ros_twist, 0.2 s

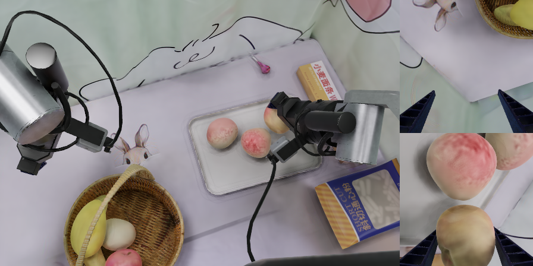R 504 -177 70, 42 28 -86, 57 66 49, 74. L 426 313 208, 15 14 -98, -94 33 -9, 94. Camera 142 45 866, 39 -3 -92, -7 -100 0

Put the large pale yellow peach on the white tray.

right_twist: {linear: {x: 0.004, y: -0.010, z: -0.036}, angular: {x: -0.01, y: -0.01, z: 0.01}}
right_gripper: {position: 0.033}
left_twist: {linear: {x: 0.000, y: 0.000, z: 0.000}, angular: {x: 0.00, y: 0.00, z: 0.00}}
left_gripper: {position: 0.094}
